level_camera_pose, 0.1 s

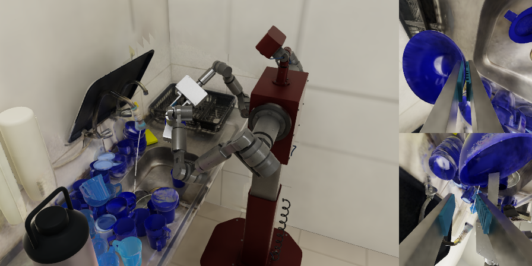R -123 832 1420, -71 57 -42, 70 45 -56, 30. L -128 929 1362, -4 76 65, -24 62 -75, 4. Camera 1207, 0 56 83, 100 0 0
R469708605429557458570545444030 L468732590496576565476562425004

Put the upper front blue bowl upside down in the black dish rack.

R468708603430558458569542442031 L468732590496576565476562425000
